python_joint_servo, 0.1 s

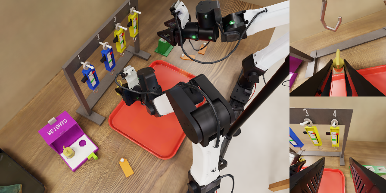R joints 24 66 39 7 20 6, 366 -151 248, 95 4 -32, 4 -100 2, 57. L joints -31 109 44 33 -25 2, 430 70 82, 88 -5 -47, -18 -96 -24, 24. Camera 110 415 794, 26 -44 -86, -86 -51 0
right.servo_j([0.411, 1.145, 0.672, 0.116, 0.356, 0.106])
right.gripper.move(0.057)
left.servo_j([-0.546, 1.907, 0.776, 0.582, -0.431, 0.035])
left.gripper.move(0.024)

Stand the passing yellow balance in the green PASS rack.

right.servo_j([0.513, 1.276, 0.740, 0.200, 0.470, 0.143])
right.gripper.move(0.058)
left.servo_j([-0.423, 1.817, 0.681, 0.649, -0.257, 0.180])
left.gripper.move(0.021)
